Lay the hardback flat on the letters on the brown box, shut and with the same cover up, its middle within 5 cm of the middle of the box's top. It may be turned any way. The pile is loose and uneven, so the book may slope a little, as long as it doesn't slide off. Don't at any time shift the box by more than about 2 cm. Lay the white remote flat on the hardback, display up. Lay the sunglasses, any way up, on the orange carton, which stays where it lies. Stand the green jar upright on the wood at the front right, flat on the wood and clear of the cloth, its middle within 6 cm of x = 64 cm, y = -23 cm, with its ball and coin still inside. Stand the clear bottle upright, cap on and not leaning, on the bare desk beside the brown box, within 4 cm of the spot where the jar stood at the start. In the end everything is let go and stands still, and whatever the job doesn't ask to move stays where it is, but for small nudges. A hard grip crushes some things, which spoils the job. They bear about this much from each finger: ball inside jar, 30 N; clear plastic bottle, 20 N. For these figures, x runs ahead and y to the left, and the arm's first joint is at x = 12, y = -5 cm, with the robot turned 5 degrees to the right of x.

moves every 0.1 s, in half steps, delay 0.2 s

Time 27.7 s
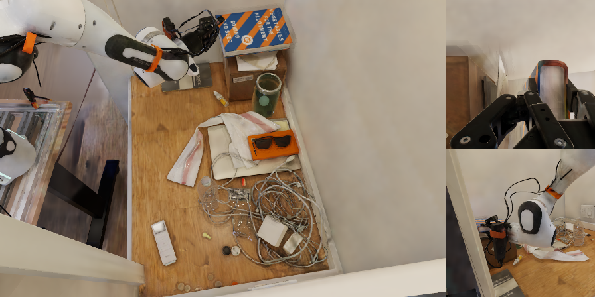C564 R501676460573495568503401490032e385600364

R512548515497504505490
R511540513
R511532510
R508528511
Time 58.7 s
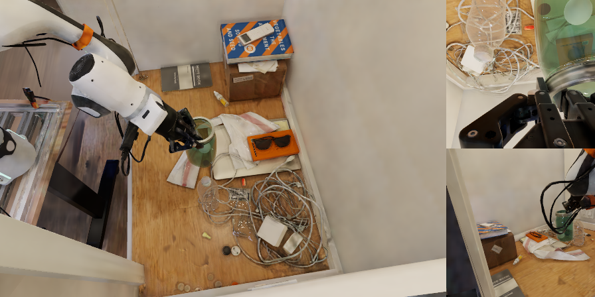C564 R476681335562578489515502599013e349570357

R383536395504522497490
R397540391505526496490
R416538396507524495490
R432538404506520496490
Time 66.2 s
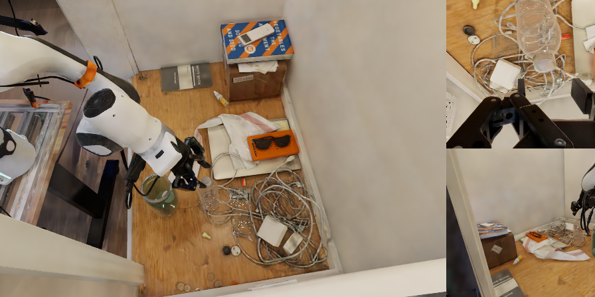C564 R487688319552585490519500598055e360576344

R518530496
R519518494
R521508495
R521504495
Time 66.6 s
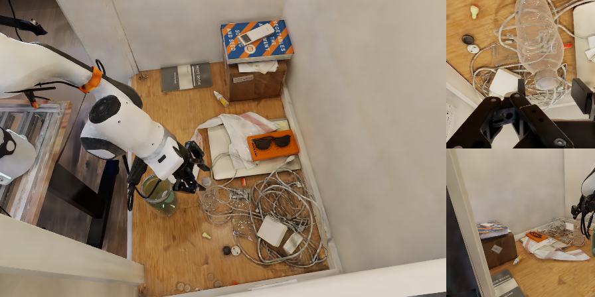C564 R487692319551585490519500598055e362577344

R520504497
R518506496
R515506497
R511506497
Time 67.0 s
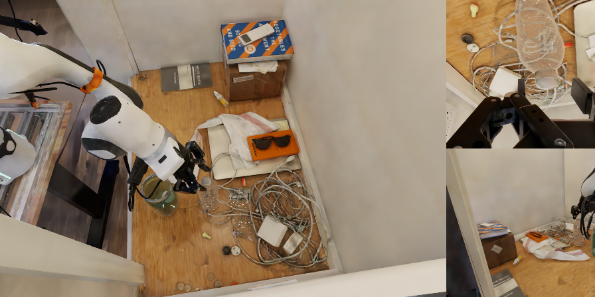C564 R488692318553584489519500598055e363578344

R507504499501500498472
R503500499500500500472
R500498500500500500476
R497496501500500500486
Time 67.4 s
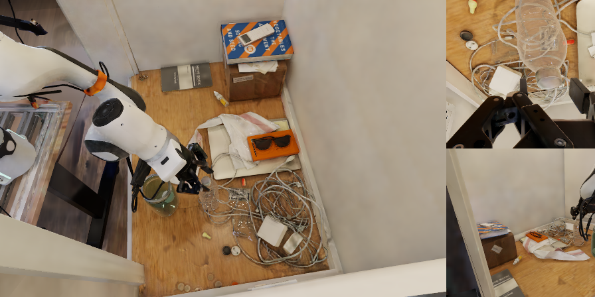C564 R490693318553584489520500598041e364578343

R497498501
hold
hold
hold
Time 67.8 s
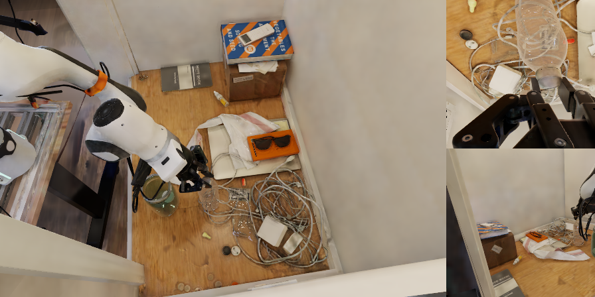C564 R490692318554584489520500598027e363578344

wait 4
R497486501
R497474501
R497446501
R495422502
R493416501
R490416502
R487444503
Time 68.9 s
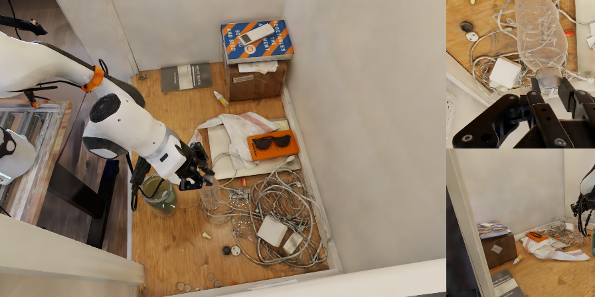C564 R491683318555583489520500598027e360576344

R489470503
R490492502
R492502503
R492504503
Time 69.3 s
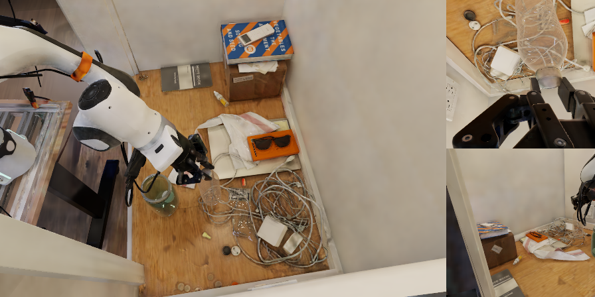C564 R490677318555583489520500598027e356573345

R493504501
R493502501
R496500500
hold
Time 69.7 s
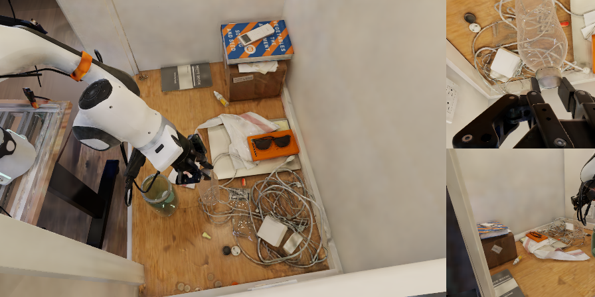C564 R490678318554584489519500598027e356573345

hold
hold
hold
hold
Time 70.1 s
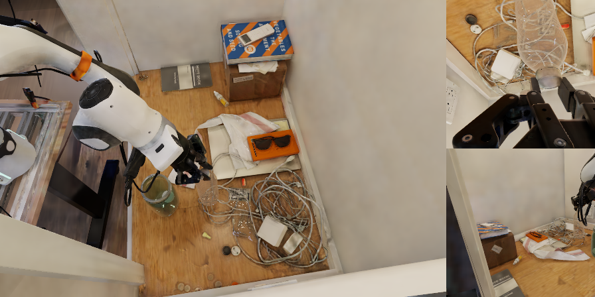C564 R489677318553584489519501598027e356573345

hold
hold
hold
R511484517500496500500
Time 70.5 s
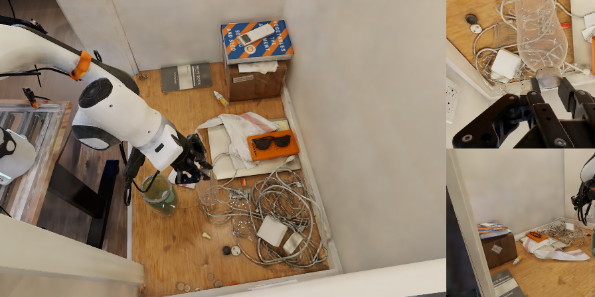C564 R489677318553584489519500598027e356573345

R522466532500494500500
R547450567500488500500
R569440594501484498500
R588448622501480498500
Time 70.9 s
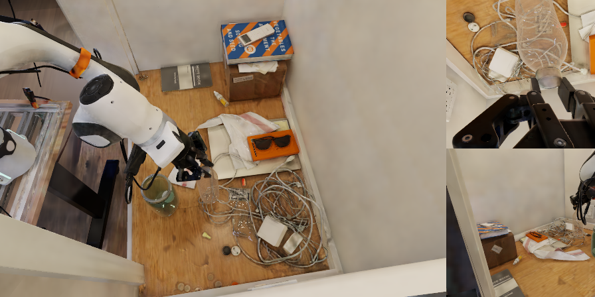C564 R491674322553584490517501599027e356573346

R602462638502476501500
R615482644500476500500
R625498645500476500500
R630510646500476500500
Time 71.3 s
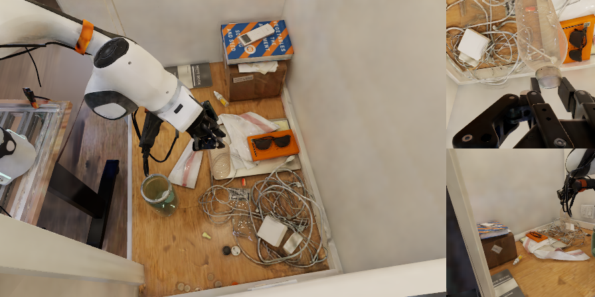C564 R503664345554584498504500600027e360575350

R632516646501476498500
R633520647501478498500
R633522647501478498500
R632532649501480498500
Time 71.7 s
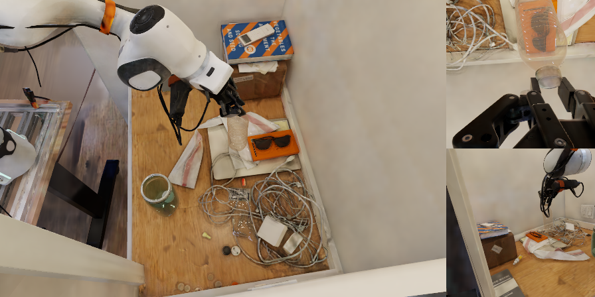C564 R518664368554584504492500600027e370583356

R632540649501480498500
R625558645501482498500
R618574642502484496500
R598590625502488496500
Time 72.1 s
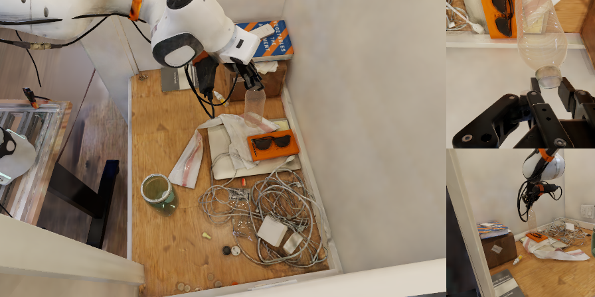C564 R530667388552585509483501598027e381595362

R578600610503490495500
R557600577503492495500
R541596551504496497500
R531580523
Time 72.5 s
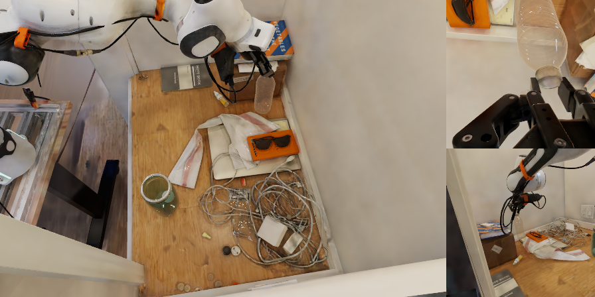C564 R539681408551585512475501597027e391612369

R525566508
R522548500503500495500
R521536499503500495500
R521526499504500493500
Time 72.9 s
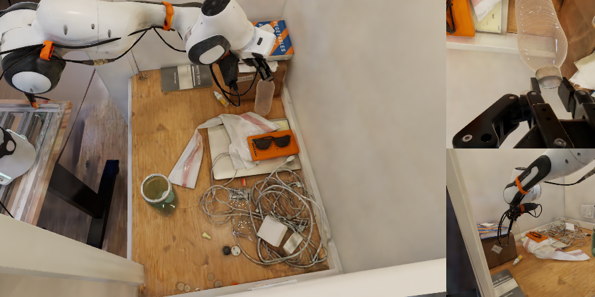C564 R540690410550586512475501597027e394620371

R519518498504500493500
R519514498504500493500
R517514498503500495500
R515514497503500495500
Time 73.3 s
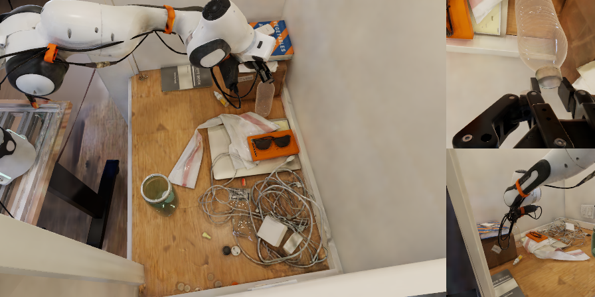C564 R540691410551585512475501597027e394621371

R515514497
R514514498
R511510497
R508504497
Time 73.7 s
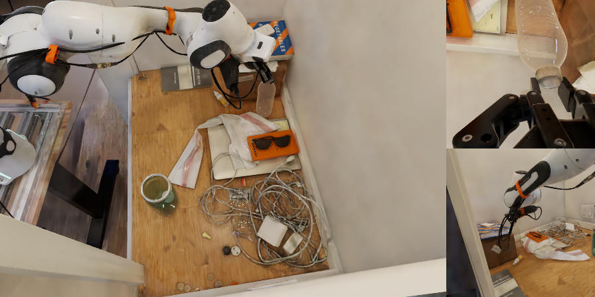C564 R541692410552584513475501597027e394623371

R504500497
hold
hold
R496498503
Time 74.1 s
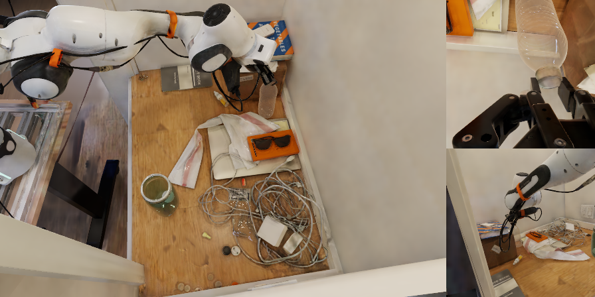C564 R543693409553584513475501597027e395624371

R496498503
R496498503
R496498503
R496498503
R496498503
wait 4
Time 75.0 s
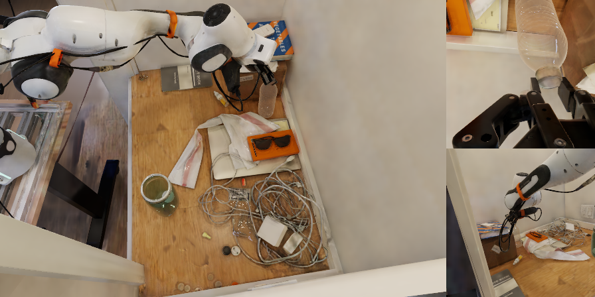C564 R542693410553584513475501597027e395624371

R498500499502500501518
R498500499502500501518
R498500499499500502515
R498500499499500502506
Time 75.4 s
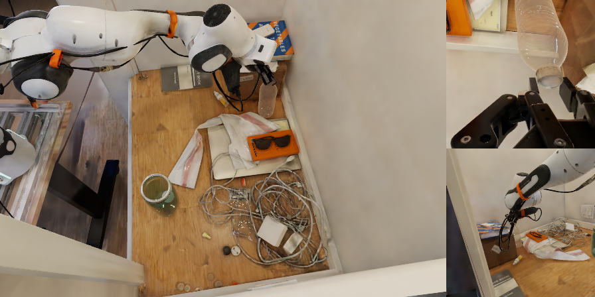C564 R542693410553584514475500597040e395624371

hold
hold
hold
hold
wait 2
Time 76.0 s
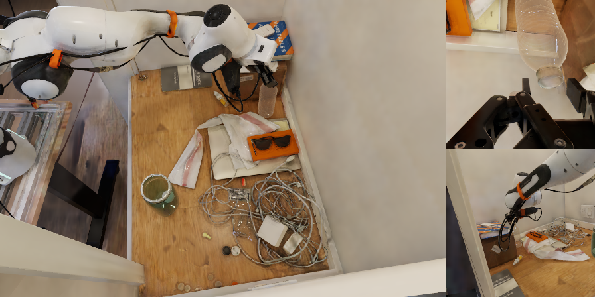C564 R542692410553584514475500597046e395624371

hold
R497490501
R496482500
R487464495
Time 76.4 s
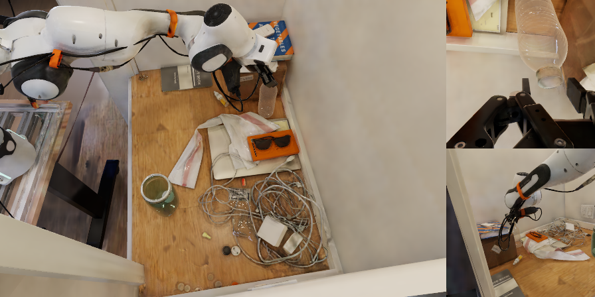C564 R542692409552584514475500597046e395623371

R477450493
R454442481
R432438470
R407440454
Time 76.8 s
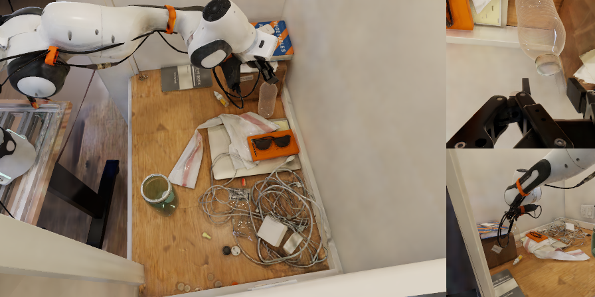C564 R541685409553584514475500597046e392616370

R391442441
R377448432
R371450431
R380460440
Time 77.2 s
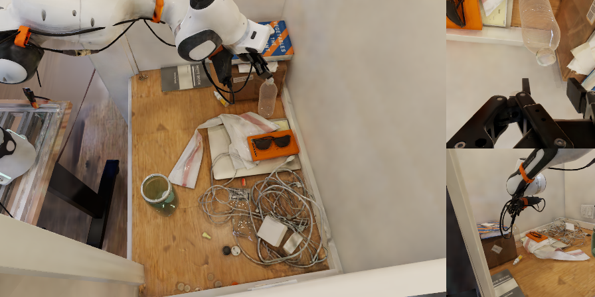C564 R531675403552584513475500597046e384601367

R392466451
R421482470
R448494482
R471502492
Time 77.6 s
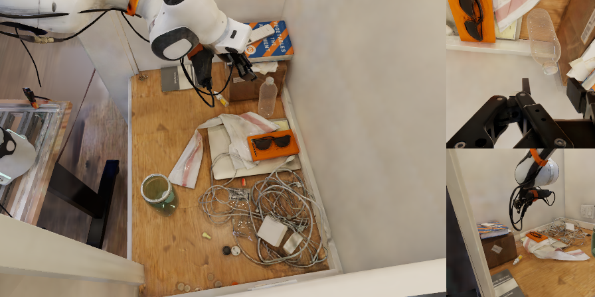C564 R519670396551585513475501597046e376589363

R487504495
R495502497503502495500
R497500496503502495500
R497498496
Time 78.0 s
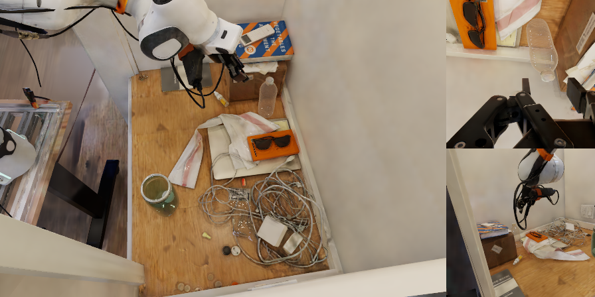C564 R516670396551585513475500597046e373585362

R499498497
hold
hold
hold
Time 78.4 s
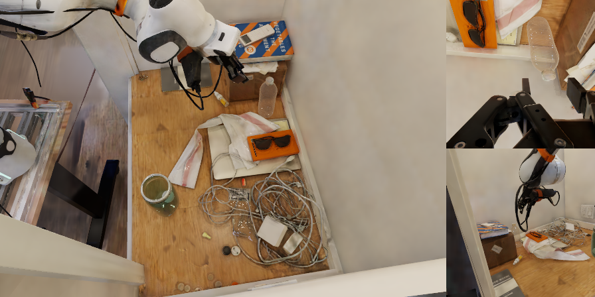C564 R515670395552584513475500597046e372585362

hold
hold
hold
hold
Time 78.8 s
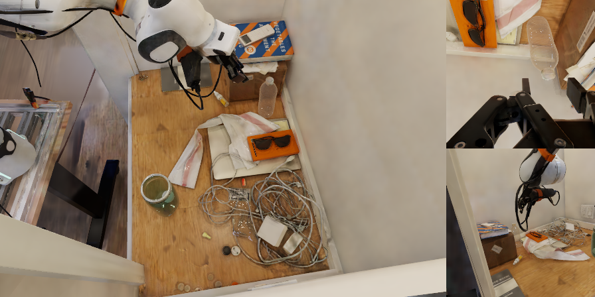C564 R515670395553584513475500597046e372585362

hold
hold
hold
hold
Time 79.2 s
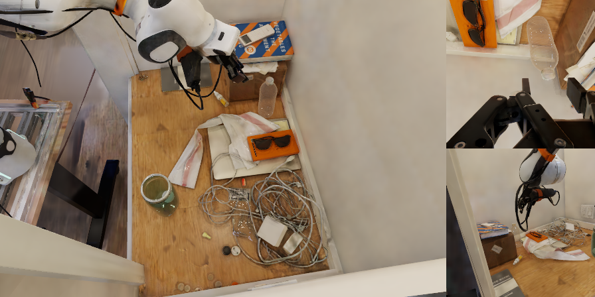C564 R515670395553584513475500597046e372585362

hold
hold
hold
hold
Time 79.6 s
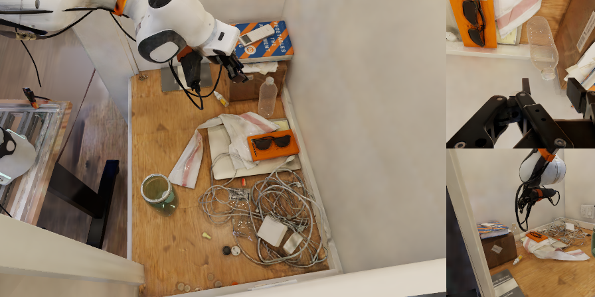C564 R515670395553584513475500597046e372585362

hold
hold
hold
hold
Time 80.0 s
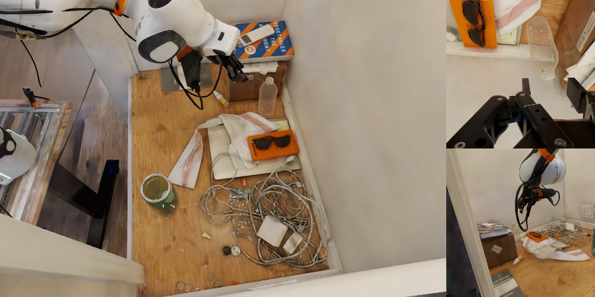C564 R515670395553584513475500597046e372585362

done
